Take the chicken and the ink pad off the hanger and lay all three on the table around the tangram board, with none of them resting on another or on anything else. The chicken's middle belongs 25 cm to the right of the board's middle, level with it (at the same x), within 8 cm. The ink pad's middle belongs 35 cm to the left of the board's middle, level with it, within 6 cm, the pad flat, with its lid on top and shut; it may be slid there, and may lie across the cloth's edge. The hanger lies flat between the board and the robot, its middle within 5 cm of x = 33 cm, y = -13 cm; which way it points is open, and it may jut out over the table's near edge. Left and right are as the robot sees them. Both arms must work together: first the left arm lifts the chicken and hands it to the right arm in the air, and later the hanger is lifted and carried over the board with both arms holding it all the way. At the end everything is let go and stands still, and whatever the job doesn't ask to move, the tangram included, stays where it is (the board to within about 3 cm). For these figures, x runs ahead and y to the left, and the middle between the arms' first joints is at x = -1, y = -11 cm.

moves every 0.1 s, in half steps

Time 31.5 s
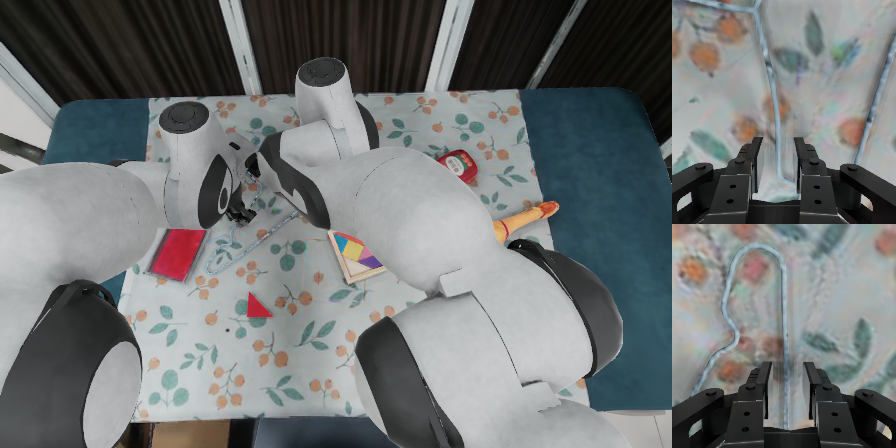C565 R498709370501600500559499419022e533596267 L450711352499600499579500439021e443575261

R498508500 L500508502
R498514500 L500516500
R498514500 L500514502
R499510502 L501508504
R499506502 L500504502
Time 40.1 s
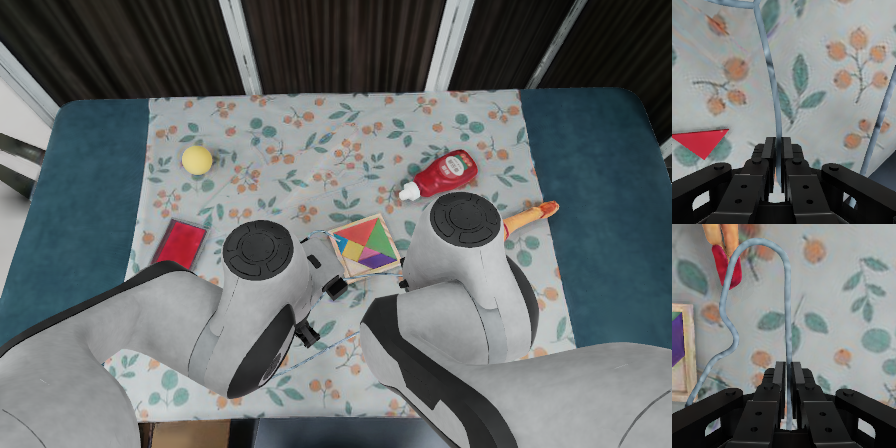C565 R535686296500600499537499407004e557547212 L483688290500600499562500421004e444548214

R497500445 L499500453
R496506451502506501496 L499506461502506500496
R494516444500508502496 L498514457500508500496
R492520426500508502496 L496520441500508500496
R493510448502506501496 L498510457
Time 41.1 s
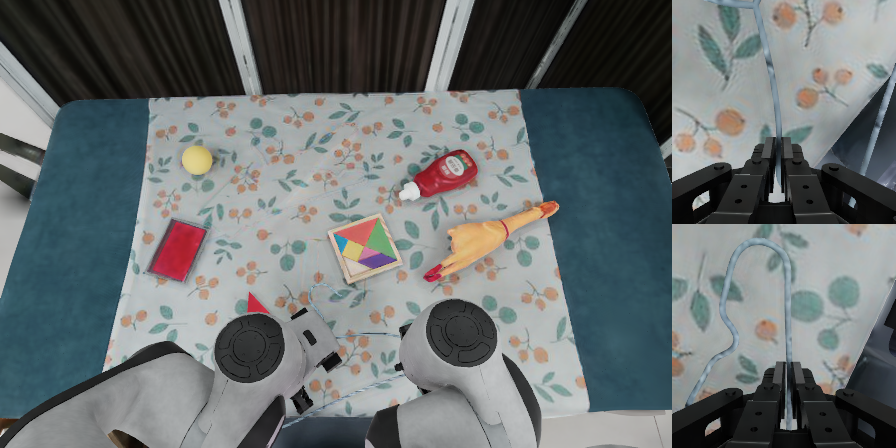C565 R533698273500600500531500405004e557546207 L481700271500600499557499418004e445547211

R499548496 L505548497
R499528496 L503528497
R498518499 L502516500
R498516499 L502516500
R498526499 L503524497
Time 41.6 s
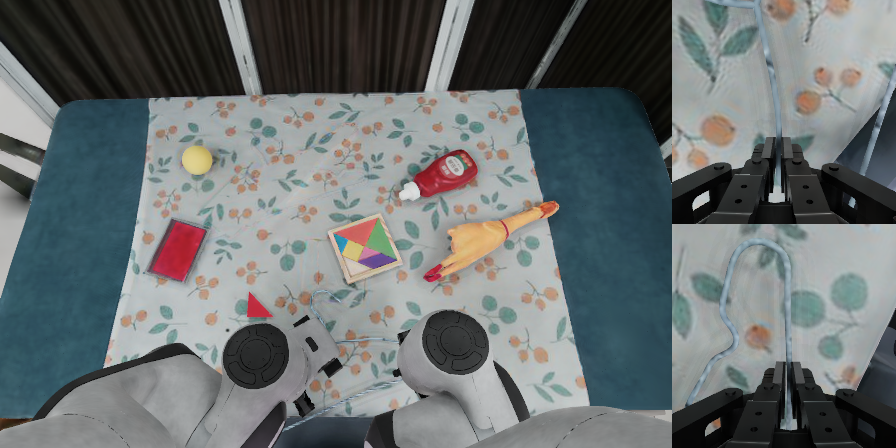C565 R533706272500600500531500405004e554548216 L481708270500600499557499418004e449550221

R500518500 L504518499
R499510502 L505510503
R500510500 L504510501
R500514500 L504516501
R500516500 L504518501
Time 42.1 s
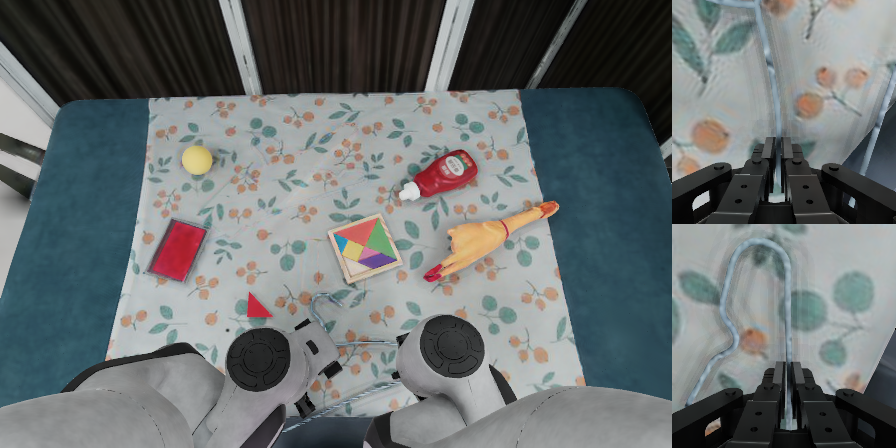C565 R533710272500600500531500405004e551550222 L481711270500600499557499418004e451552225

R499514502 L505514503
R500508502 L504508501
L504502501
L506498501
L504498501
L504498501
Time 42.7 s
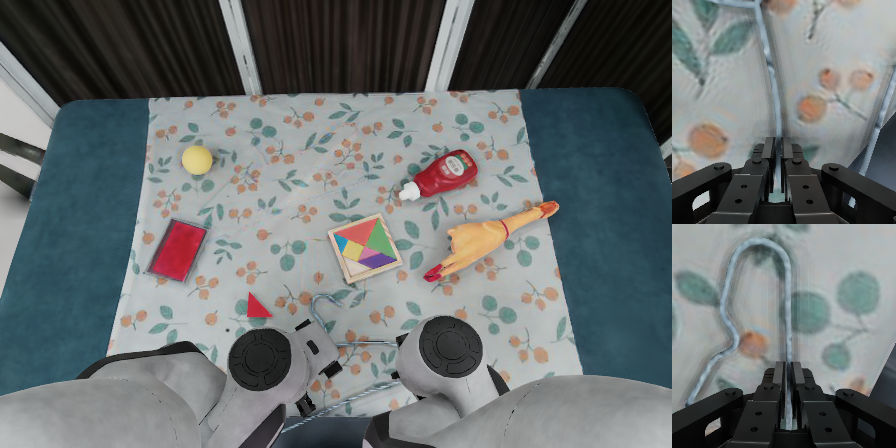C565 R533711272500600500531500405004e550551224 L481713270500600499557499418004e452553228

L504498501
L504498499
L504498499
L504498499
L504498499
L504498499
L504498499
L504498499
L504498501
R500500500500500500518 L504498501500500500518
R500500500500500500518 L504498501500500500518
R500500500500500500517 L504498501500500500517
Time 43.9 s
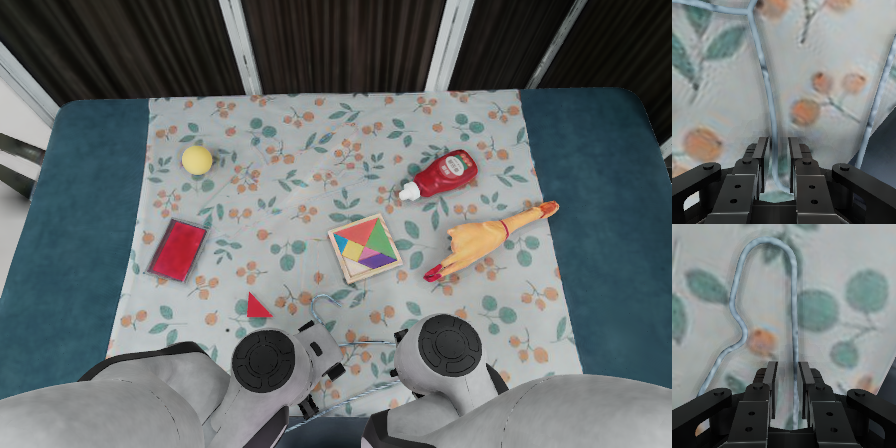C565 R533711273499600501531501405019e550551224 L482713269500600499556499417018e452553227

R506504490498500499508 L495500503500498500509
R504502493 L493500504
hold
hold
hold
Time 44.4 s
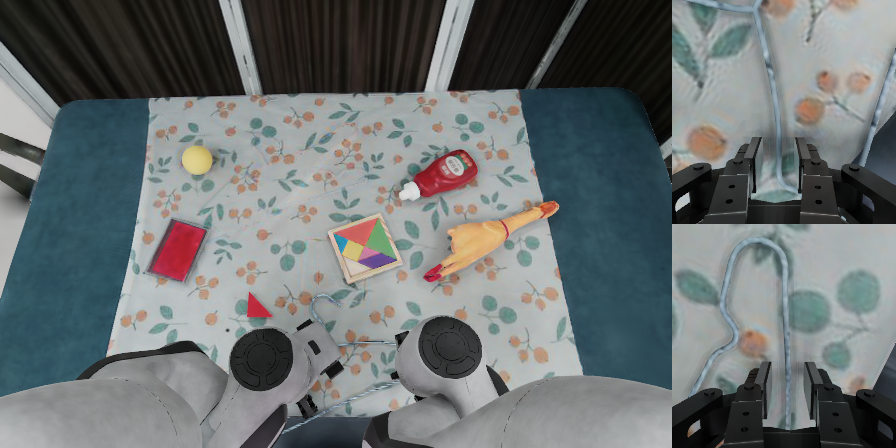C565 R533711272500600500531500405023e551551224 L482713270500600499557499418023e451553227

hold
hold
hold
R500480502 L500480500
R500460502 L500460500
R501438504 L497438505
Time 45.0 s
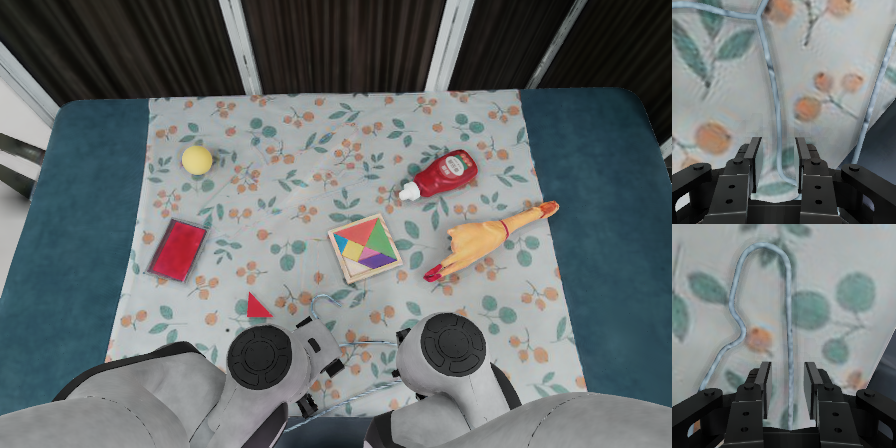C565 R533706273500600501531501405023e553549217 L482707270500600500557500418023e449550221

R501432504 L497432505
R500416508 L498418509
R501402512 L498404511
R501392514 L499394515
R503396514 L499394515
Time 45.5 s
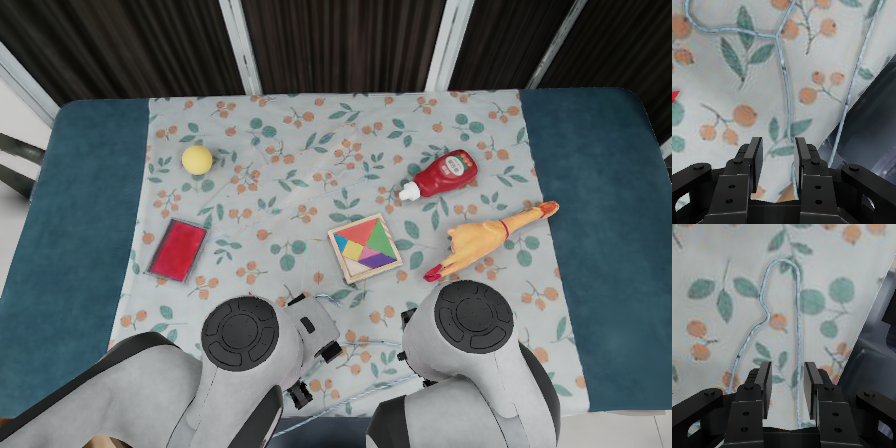C565 R533682276500600501531501405023e564546191 L482684273500600500557500418023e439546196

R502418510 L498416511
R502434508 L500434508
R501468504 L501470504
R500492502 L500492502
R502504500 L498506500
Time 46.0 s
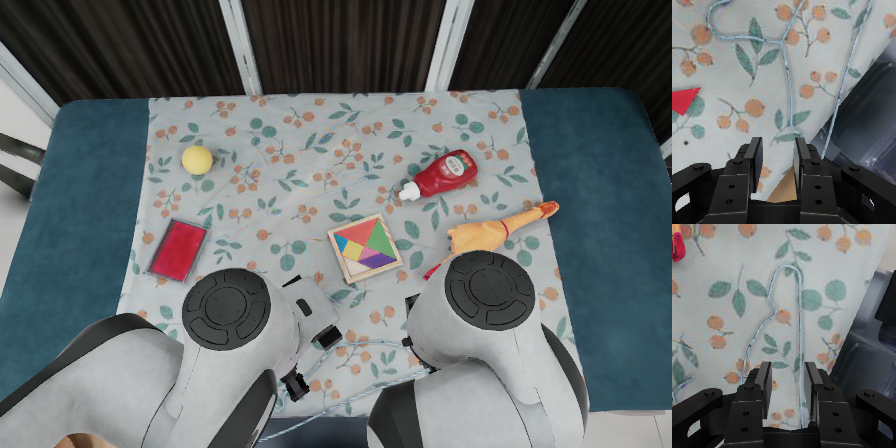C565 R533671277500600500531500405023e567548181 L482672275500600499557500418023e434547187

L500504500
hold
hold
hold
hold
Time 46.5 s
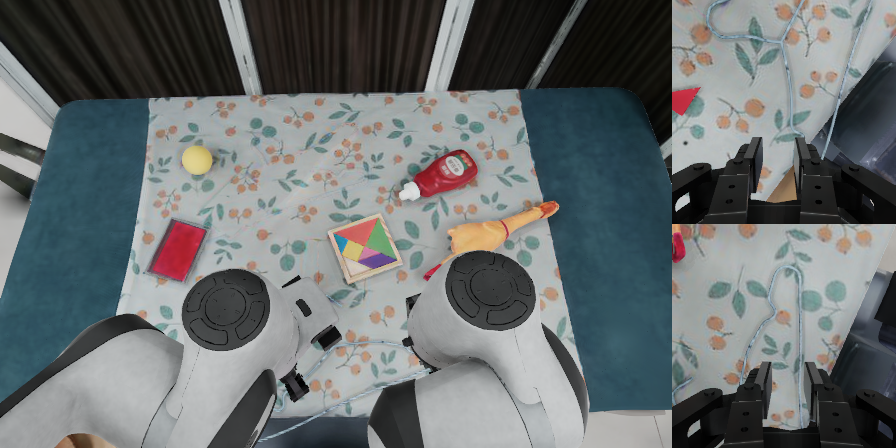C565 R533671277500600500531500405023e567548181 L482673275500600499557500418023e434546187

hold
hold
hold
hold
hold
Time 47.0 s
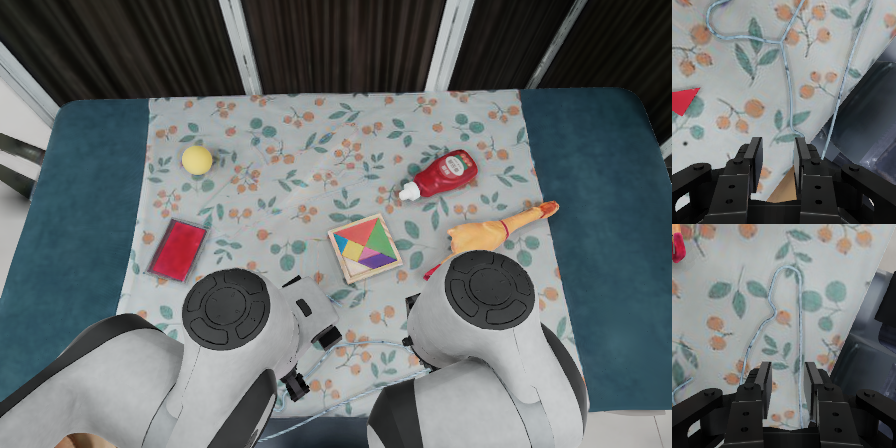C565 R533671277500600500531500405023e567547181 L482673275500600499557499418023e434546187

hold
hold
hold
hold
hold
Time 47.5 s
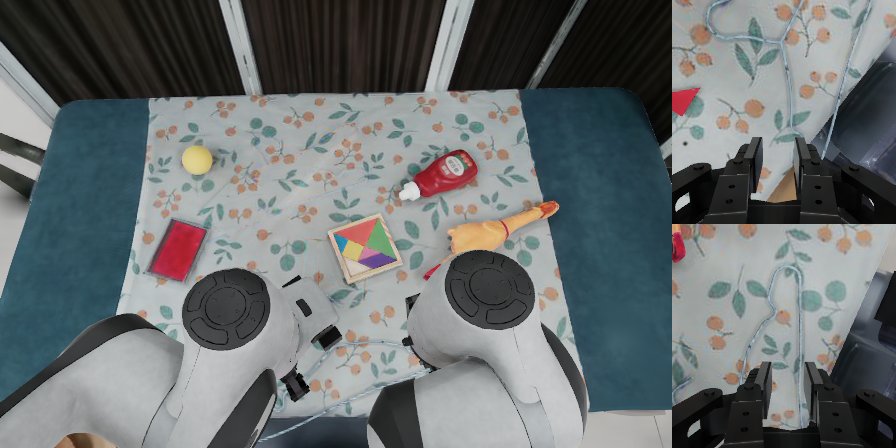C565 R533671277500600500531500405023e567547181 L482673275500600499557499418023e434546187

hold
hold
hold
hold
hold
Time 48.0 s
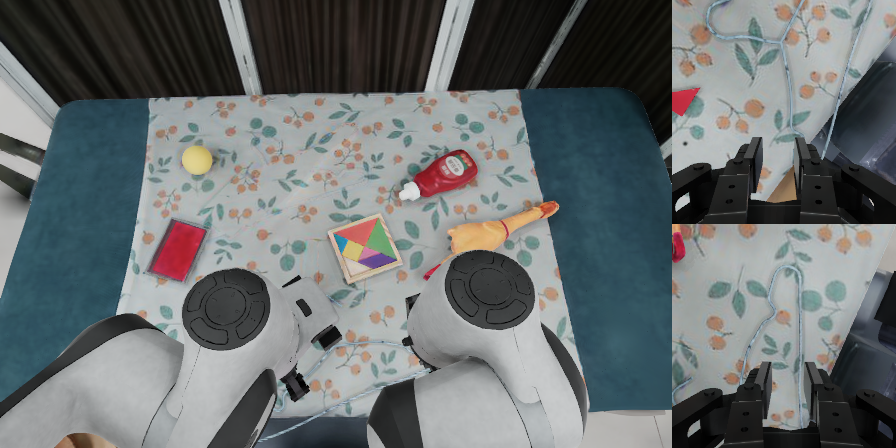C565 R533671277500600500531500405023e567547181 L482673275500600499557499418023e434546187

done
